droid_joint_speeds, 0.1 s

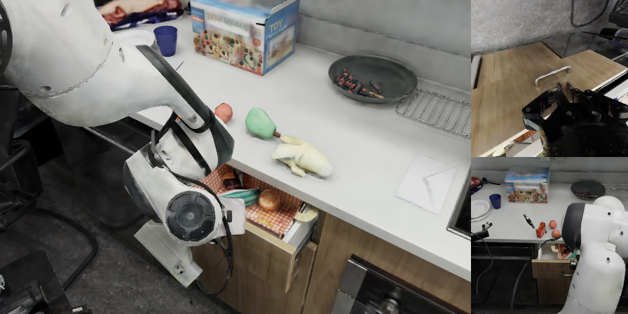R joints -7 21 12 -139 97 154 -98, 504 107 131, 34 53 -77, -26 84 47, 18. Camera 222 -388 811, 46 59 -66, 79 -61 0

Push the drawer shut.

[0.07, 0.32, -0.04, 0.40, 0.82, -0.10, -0.73, 0.80]
